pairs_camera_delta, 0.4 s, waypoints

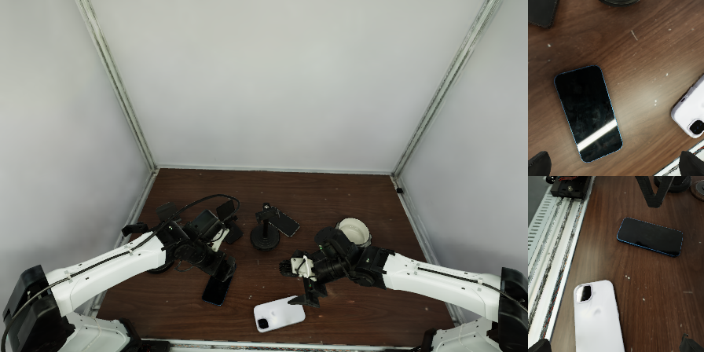R 72 298 713, -77 48 43, -7 -73 68, 88. L -133 265 765, 31 53 79, 84 24 -48, 88. Camera 876, 2 -69 -72

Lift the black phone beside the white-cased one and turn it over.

R: position x=+0 y=-63 z=-37 rotation rx=-1.2 ry=-18.4 rz=+20.4 grip=+1 | L: position x=-17 y=+28 z=+12 rotation rx=-8.8 ry=-17.1 rz=+2.2 grip=+1
